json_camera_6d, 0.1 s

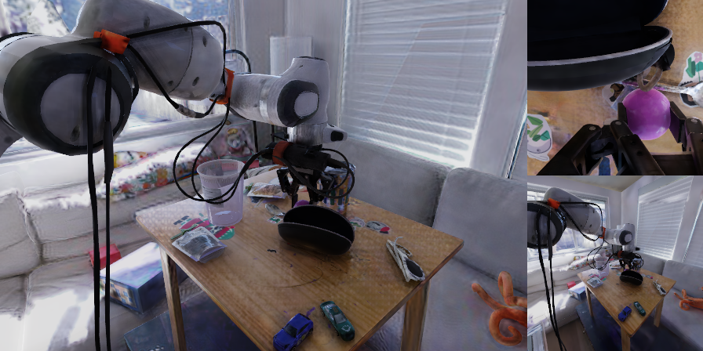R 97 78 803, 1 92 39, -86 -19 48, 43. Camera 415, -2 -92 -38
{"arm": {"position": [0.097, 0.078, 0.803], "rotation": [-0.512, 0.337, -0.790, -0.859, -0.191, 0.475], "gripper": 0.043}}

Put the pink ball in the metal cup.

{"arm": {"position": [0.095, 0.079, 0.802], "rotation": [-0.512, 0.335, -0.791, -0.859, -0.182, 0.478], "gripper": 0.043}}
